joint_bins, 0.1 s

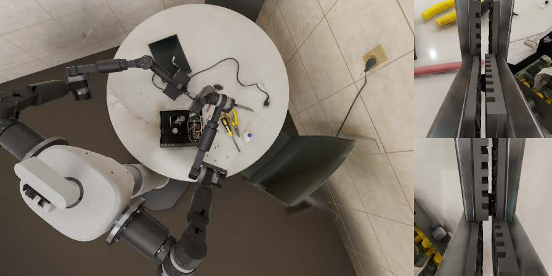R joints -58 102 80 -75 17 103 -70, 548 -41 79, 0 37 -93, 100 -1 0, 5. L joints -121 -84 143 -74 -88 47 69, 548 -16 82, -1 -93 -38, -100 1 0, 2. Camera 298 -293 1338, 10 7 -99, 58 -81 0

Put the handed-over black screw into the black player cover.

128 128 128 128 128 128 128 6 128 128 128 129 128 128 129 0
